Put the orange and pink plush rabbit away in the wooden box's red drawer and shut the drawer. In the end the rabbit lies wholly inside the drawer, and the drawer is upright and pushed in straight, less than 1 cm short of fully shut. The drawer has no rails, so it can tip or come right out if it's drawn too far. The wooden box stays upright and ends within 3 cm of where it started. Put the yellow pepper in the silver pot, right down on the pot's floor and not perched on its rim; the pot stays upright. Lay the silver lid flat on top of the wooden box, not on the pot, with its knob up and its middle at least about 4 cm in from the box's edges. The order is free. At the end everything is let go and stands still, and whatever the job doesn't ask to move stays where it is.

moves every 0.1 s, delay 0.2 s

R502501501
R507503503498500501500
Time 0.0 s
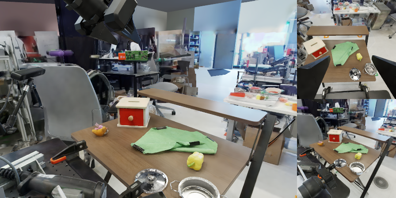C516 R480497365561559553567497426086

R512507507495499502500
R519510510493498502500
R526516513491498503500
R531521515490497504500
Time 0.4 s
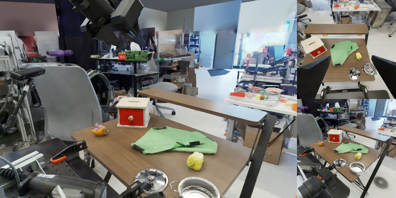C516 R485500367559563550567495426086

R535527515489497505500
R539533515488496506500
R542540514488496507500
R542547512488496508500
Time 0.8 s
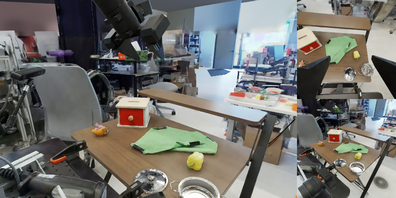C516 R499511373552575541571489431086

R541552510488495509500
R539556507488494509500
R537561503489495509500
R533562500491495509500
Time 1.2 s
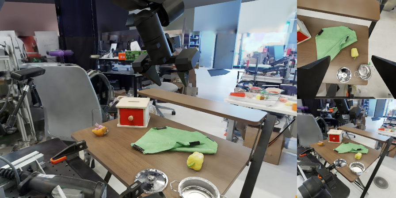C516 R515532376539587531577488438086

R528562497492495509500
R523559494493495509500
R519555493494496508500
R514549492495496507500
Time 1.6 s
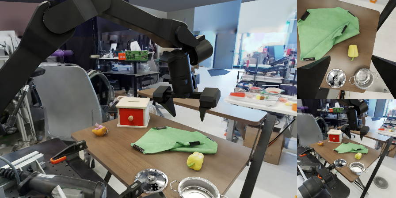C516 R527558375525594522583492445086

R510540493496497506500
R507529494497498504500
R504516497
R502506499
